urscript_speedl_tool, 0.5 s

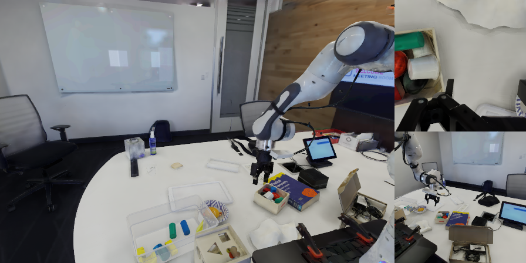R 325 553 779, -6 96 -28, -81 -21 -55, 80. Camera 720, 1 36 93, 100 -3 0

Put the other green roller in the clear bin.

speedl(in_tool([0.057, -0.189, 0.019, -0.09, 0.06, -0.19]), a=5)
rq_move(23)
